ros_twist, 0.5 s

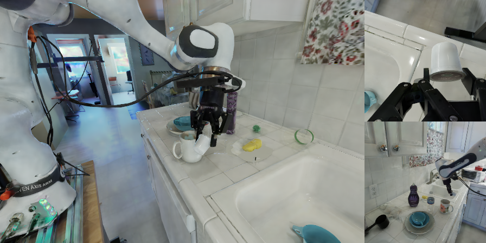R 478 -282 134, -35 -22 -91, -26 96 -13, 50. Camera 217 -602 377, 46 80 -38, 85 -52 -7

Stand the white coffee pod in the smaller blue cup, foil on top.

twist: {linear: {x: 0.045, y: 0.168, z: 0.138}, angular: {x: -0.04, y: -0.58, z: -0.32}}
gripper: {position: 0.010}
